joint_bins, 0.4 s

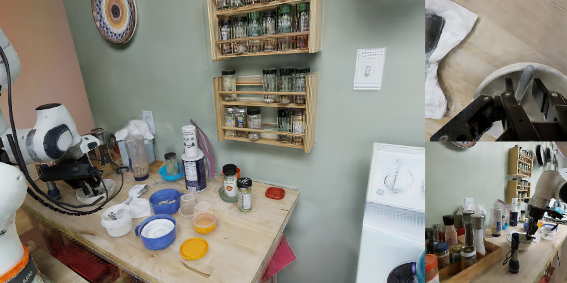R joints 20 -6 15 -166 2 174 -1, 337 225 62, 21 12 -97, -55 84 -1, 25. Camera -72 -607 516, 77 53 -35, 54 -84 -8

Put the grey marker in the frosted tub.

125 131 128 128 121 131 133 74
